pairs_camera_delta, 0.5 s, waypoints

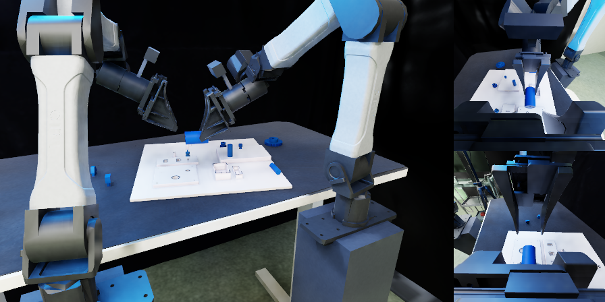R -59 -39 769, -87 50 2, -18 -34 92, 29. L -136 -65 747, 86 39 31, 19 32 -93, 57. Camera 344, -1 -94 -35

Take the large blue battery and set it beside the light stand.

R: position x=+0 y=-1 z=+1 rotation rx=+0.2 ry=+0.3 rz=+0.0 grip=-29 | L: position x=+6 y=-5 z=-2 rotation rx=+0.9 ry=+0.0 rz=+0.0
